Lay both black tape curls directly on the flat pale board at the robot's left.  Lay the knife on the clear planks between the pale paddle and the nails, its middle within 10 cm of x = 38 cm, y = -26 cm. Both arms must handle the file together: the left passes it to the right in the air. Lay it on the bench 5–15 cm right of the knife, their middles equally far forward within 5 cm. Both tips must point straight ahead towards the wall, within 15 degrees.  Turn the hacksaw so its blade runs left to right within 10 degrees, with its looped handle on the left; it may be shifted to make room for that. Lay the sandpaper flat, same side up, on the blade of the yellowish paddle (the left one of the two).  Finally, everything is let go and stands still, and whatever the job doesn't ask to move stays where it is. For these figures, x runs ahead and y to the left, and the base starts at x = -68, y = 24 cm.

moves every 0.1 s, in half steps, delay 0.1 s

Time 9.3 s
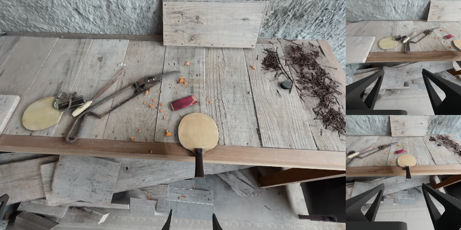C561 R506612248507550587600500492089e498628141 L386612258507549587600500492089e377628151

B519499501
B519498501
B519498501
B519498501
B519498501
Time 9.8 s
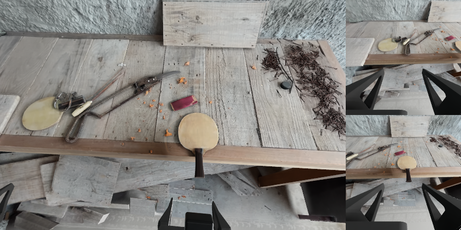C561 R506612254507550587600500492089e499628147 L386612264506549587600500492089e377628157

B519498501
B519498501
B519498501
B519497501
B519497501
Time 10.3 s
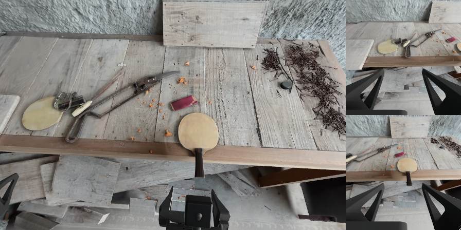C561 R507612261507550587600500492089e499628153 L386612270506549587600500493089e378628163

B519497501
B519498501
B519498501
B519498501
B519498501
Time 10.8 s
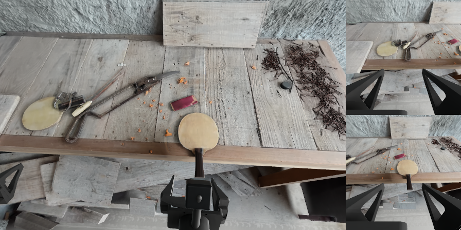C561 R507612267506550587600500492089e500628160 L387612276506549587600500493089e378628169

B519497501
B519497501
B519497501
B519498501
B519498501
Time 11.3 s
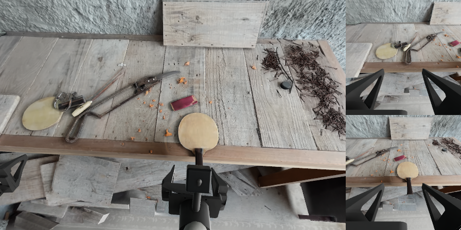C561 R508612273506550587600500493089e500628166 L387612282506549587600500493089e379628174

B519498501
B519498501
B519498501
B519498501
B519497501
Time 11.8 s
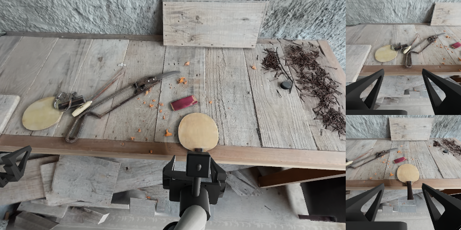C561 R508612279506550587600500493089e501628172 L387612288506549587600500493089e380628180

B519497501
B519497501
B519498501
B519498501
B519498501
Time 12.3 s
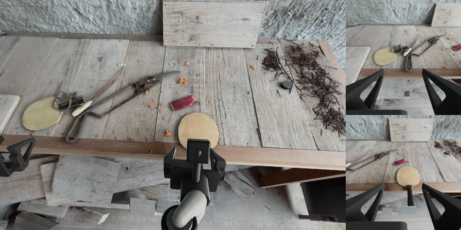C561 R508612285506550587600500493089e502628178 L388612294505549587600500494089e380628186

B519498501
B519497501
B519497501
B519497501
B519498500
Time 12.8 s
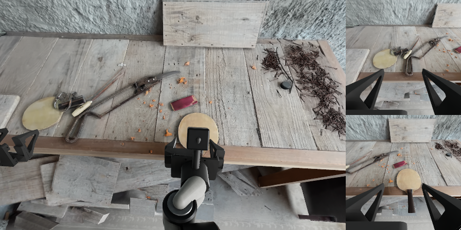C561 R509612291506550587600500493089e502628184 L388612300505549587600500494089e381628192

B520498501
B520498501
B520498501
B519498501
B519497501
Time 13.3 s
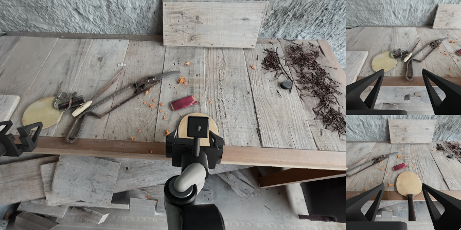C561 R509612298505550587600500494089e503628190 L388612306505549587600500494089e381628198

B519497501
B519497501
B519498501
B519498501
B519498501
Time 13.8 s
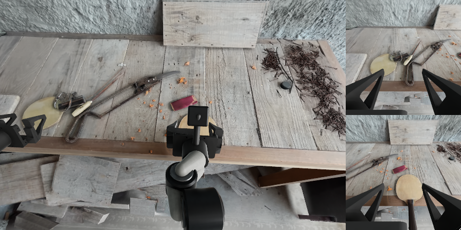C561 R509612304505550587600500494089e503628197 L389612312505549587600500494089e382628204

B519498501
B519498501
B519497501
B519497501
B519497501
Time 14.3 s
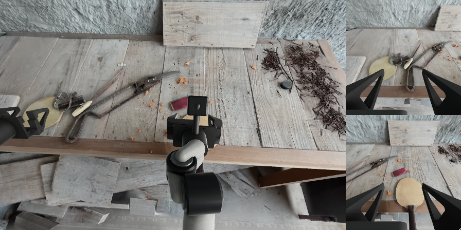C561 R509612310505550587600500494089e504628203 L389612317505549587600500494089e382628210

B519498501
B519498501
B519498501
B519498501
B519498501
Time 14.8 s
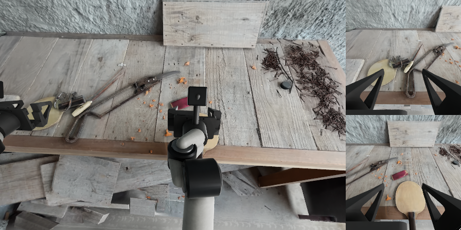C561 R510612316505550587600500494089e504628209 L389612323505549587600500495089e383628216

B519498501
B519497501
B519497501
B519497501
B519498501
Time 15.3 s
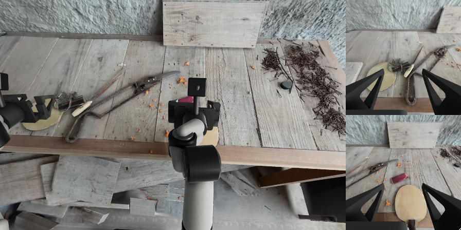C561 R510612323505550587600500495089e505628215 L389612329504549587600500495089e383628222

B519498501
B519498501
B519498501
B519498501
B519497501
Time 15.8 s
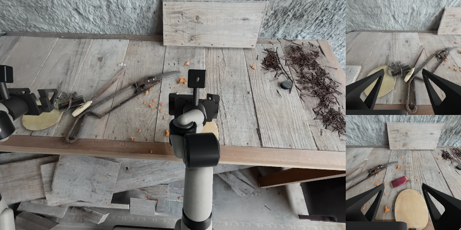C561 R510612329504550587600500495089e505628221 L390612335504549587600500495089e384628228

B519497501
B519497501
B514498500
B509498500
hold
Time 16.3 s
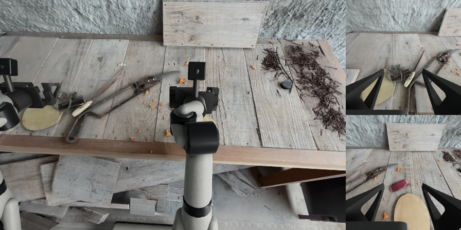C561 R511612334504550587600500495089e506628227 L390612341504549587600500495089e384628233

hold
hold
hold
L495524514494494498460
L489550529488486499460
L490552531486484501460
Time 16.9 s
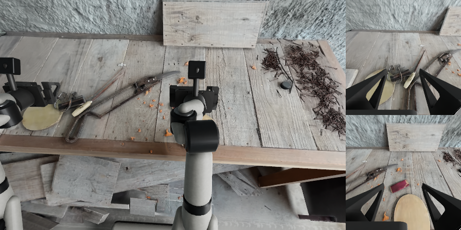C561 R511612335504550587600500495089e506628228 L389616343502552585600499498065e386628234

L494546532488484501471e549486520
L492538534490484501487e555482523
L500540532490486497500
L501520518494492496500
L495510514496492498500
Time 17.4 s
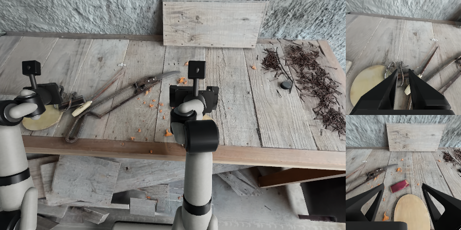C561 R511612335504550587600500495089e506628228 L388630350493562578599499510025e396625239

L489512517496492500500
L489520517496492502500e533484510
L491514512496492502500e536486508
L503508510498494498500
L504504510
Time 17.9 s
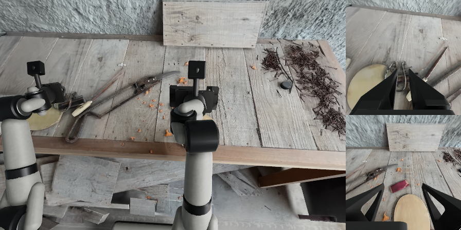C561 R511612335504550587600500495089e506628228 L386635353488565575599500516025e401621241

L494504508498496500500
L488508509496494500500
L492504508498494500500e522480509
L494498506e524486505
L504496504
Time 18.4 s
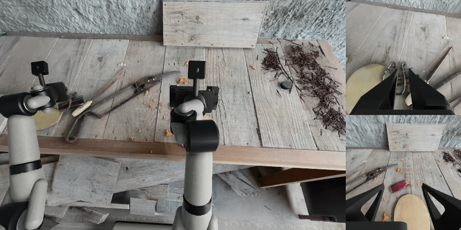C561 R511612335504550587600500495089e506628228 L385638355485567573598500520025e404618243

L504496504
L496494502
L496494500
L496494500
L496496500
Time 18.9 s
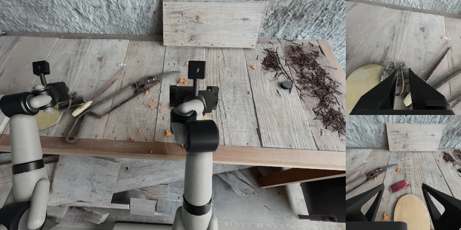C561 R511612335504550587600500495089e506628228 L386638356486567573598500519025e406618243

L496496500
L498496500
L498496500
L498496500
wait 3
L495524514500498500500
L489550529500496500500
L491558526
